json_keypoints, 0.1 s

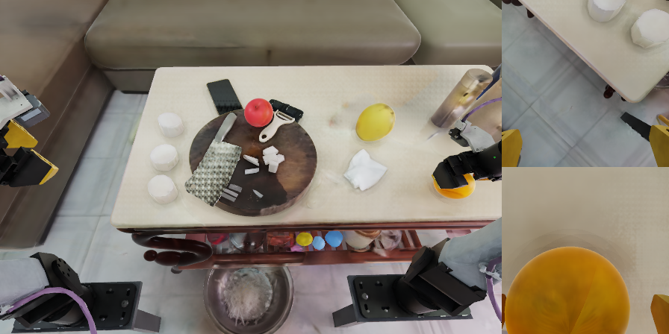R 234 -495 49, 18 3 -98, 17 -99 0, 92. L 225 371 173, 34 -34 -88, -71 -70 0, 85. Camera -77 -4 549, 58 -2 -82, -3 -100 1
{"right": {"points": [211.7, -499.0, 166.7, 224.2, -440.1, 48.7, 242.8, -550.6, 48.7]}, "left": {"points": [184.1, 411.3, 278.4, 187.4, 333.5, 173.0, 262.1, 407.7, 173.2]}}

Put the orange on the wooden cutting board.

{"right": {"points": [211.1, -492.6, 157.9, 221.1, -433.4, 39.7, 240.4, -544.4, 39.4]}, "left": {"points": [184.3, 411.4, 278.5, 187.3, 333.4, 173.1, 262.3, 407.7, 173.1]}}
